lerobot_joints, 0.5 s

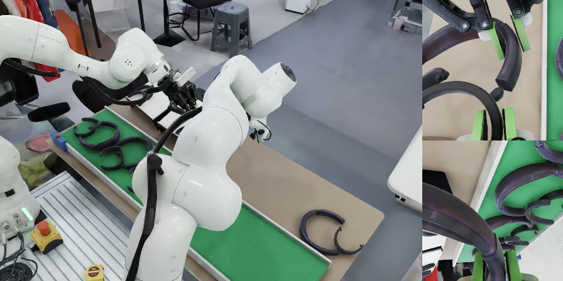R joints 18 24 1 -81 37 96 84, 573 -56 224, -30 54 -79, -93 -35 11, 15. L joints 10 2 -37 -115 -46 142 86, 573 37 249, 23 -65 -73, -97 -21 -12, 13. Camera -104 -720 1051, 52 52 -67, 71 -71 0
{"right_j1.pos": 17.8, "right_j2.pos": 24.2, "right_j3.pos": 0.7, "right_j4.pos": -81.2, "right_j5.pos": 37.0, "right_j6.pos": 96.3, "right_j7.pos": 84.2, "right_grip.pos": 19, "left_j1.pos": 9.7, "left_j2.pos": 2.2, "left_j3.pos": -36.8, "left_j4.pos": -115.3, "left_j5.pos": -45.9, "left_j6.pos": 142.5, "left_j7.pos": 85.8, "left_grip.pos": 16}

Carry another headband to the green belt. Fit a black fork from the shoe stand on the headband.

{"right_j1.pos": 24.9, "right_j2.pos": 16.3, "right_j3.pos": -1.3, "right_j4.pos": -88.8, "right_j5.pos": 23.7, "right_j6.pos": 108.1, "right_j7.pos": 90.7, "right_grip.pos": 0, "left_j1.pos": 7.0, "left_j2.pos": 8.4, "left_j3.pos": -35.1, "left_j4.pos": -103.7, "left_j5.pos": -23.8, "left_j6.pos": 129.5, "left_j7.pos": 63.1, "left_grip.pos": 0}
